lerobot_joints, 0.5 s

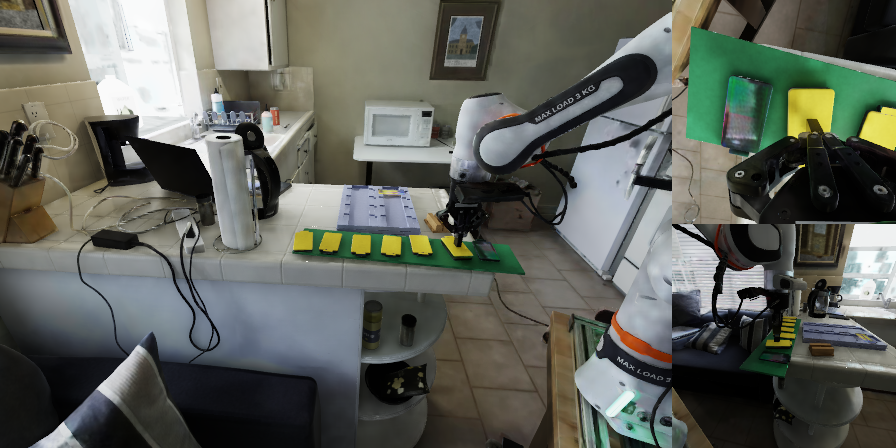R joints -11 -22 0 -153 -1 130 40, 378 -77 46, -2 1 -100, 78 63 -1, 0. Camera 225 698 460, 50 -74 -45, -83 -56 1
{"j1.pos": -11.0, "j2.pos": -21.8, "j3.pos": -0.3, "j4.pos": -152.8, "j5.pos": -0.7, "j6.pos": 129.6, "j7.pos": 39.8, "grip.pos": 0}

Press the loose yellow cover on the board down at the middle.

{"j1.pos": -11.3, "j2.pos": -19.5, "j3.pos": -0.6, "j4.pos": -153.8, "j5.pos": -0.8, "j6.pos": 132.9, "j7.pos": 39.9, "grip.pos": 0}
